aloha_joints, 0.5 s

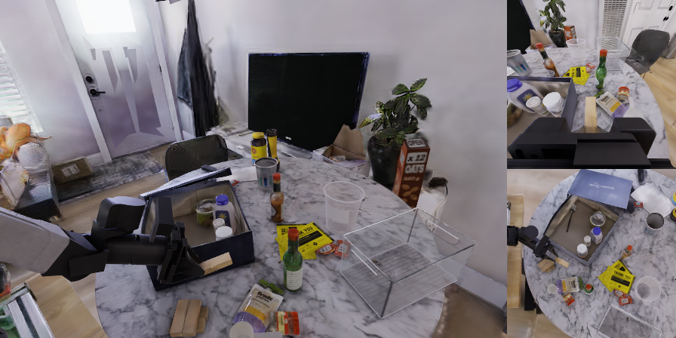R joints 1 81 24 27 28 17, 341 -63 111, 77 -45 -45, -52 -86 -2, 22. Camera 131 -427 554, 67 58 -45, 63 -78 -6
[0.014, 1.419, 0.416, 0.475, 0.482, 0.290, 0.29]

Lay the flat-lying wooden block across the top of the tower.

[0.191, 1.340, 0.352, 0.125, 0.796, 0.689, 0.00]
